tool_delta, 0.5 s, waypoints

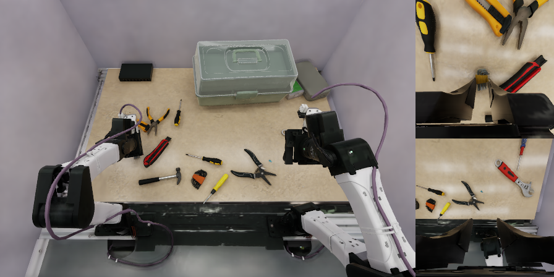R 283 651 291, -2 85 53, 100 2 0, 59. L -295 844 397, -8 86 51, 99 0 16, 30. Camera 864, 0 88 48, 100 0 0

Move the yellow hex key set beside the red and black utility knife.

R500500500500500500501 L518501510499512501470
